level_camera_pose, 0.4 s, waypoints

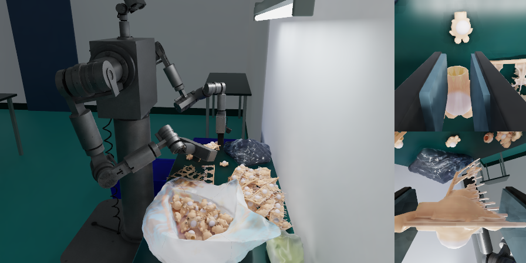R 34 518 1189, 37 39 84, -86 -20 47, 56. L 122 584 1442, 0 100 -10, -13 -10 -99, 15. Camera 715, 0 34 94, 100 0 0
R509630547537539584414480547056 L531646611500600490487490401015

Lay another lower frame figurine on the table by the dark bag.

R508630548536540584414480546015 L532667619501600499489499401000
